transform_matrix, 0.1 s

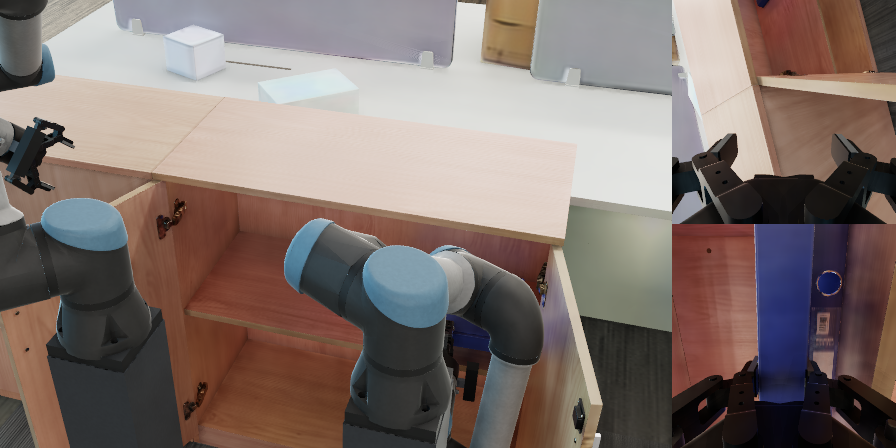R 561 -246 73, 100 7 0, 0 0 -100, 35. L 341 534 504, 68 -25 -69, -65 24 -72, 85. Camera -902 -421 1336, 80 24 -55, 29 -96 0
right matrix: 0.070 0.001 0.998 0.561 -0.998 0.001 0.070 -0.246 -0.001 -1.000 0.001 0.073; gripper: 0.035
left matrix: -0.346 -0.648 0.679 0.341 -0.938 0.243 -0.247 0.534 -0.005 -0.722 -0.692 0.504; gripper: 0.085

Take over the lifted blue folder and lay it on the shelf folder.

right matrix: 0.070 0.000 0.998 0.561 -0.998 0.001 0.070 -0.245 -0.001 -1.000 0.000 0.069; gripper: 0.000
left matrix: -0.347 -0.649 0.678 0.341 -0.938 0.243 -0.248 0.534 -0.004 -0.721 -0.693 0.504
